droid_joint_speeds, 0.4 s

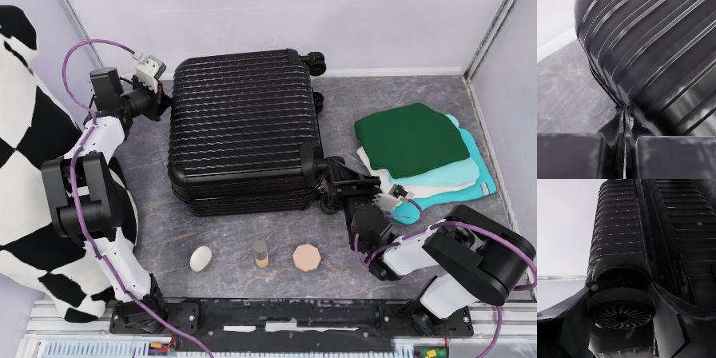R joints 46 88 13 73 43 91, 307 -109 169, 100 7 -2, -2 1 -100, 51. L joints 11 108 78 -1 40 25, 518 304 176, 76 -52 -39, -58 -81 -5, 0. Camera -171 5 969, 49 4 -87, 1 -100 -4

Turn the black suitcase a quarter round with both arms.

[0.18, 0.02, 0.02, 0.01, 0.22, 0.00, 0.88, 0.00, 0.11, 0.16, -0.07, 0.05, 0.07, 1.00]
